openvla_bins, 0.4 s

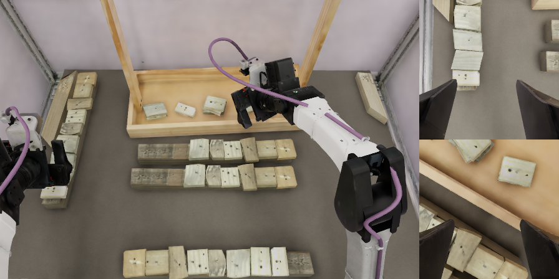R 122 -79 920, -38 -11 92, 84 -46 30, 85. L -373 63 753, -1 -33 94, 100 -1 1, 80. Camera 875, -1 -51 -86

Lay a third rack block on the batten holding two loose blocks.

126 101 152 128 140 148 248 128 128 128 128 128 128 234
